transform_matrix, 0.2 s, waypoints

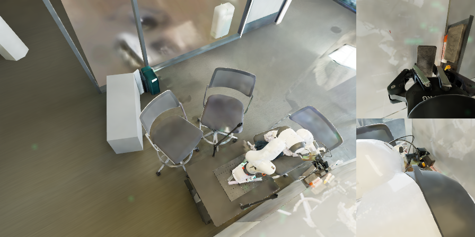R 533 -294 260, 3 -94 -35, -1 35 -94, 51. Camera -826 -131 1980, 20 44 -87, 91 -42 0
matrix: -0.999 -0.007 0.031 0.533 -0.032 0.348 -0.937 -0.294 -0.005 -0.937 -0.348 0.260; gripper: 0.051

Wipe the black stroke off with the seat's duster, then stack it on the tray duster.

matrix: -0.999 -0.019 0.036 0.510 -0.040 0.568 -0.822 -0.288 -0.005 -0.823 -0.568 0.243; gripper: 0.011
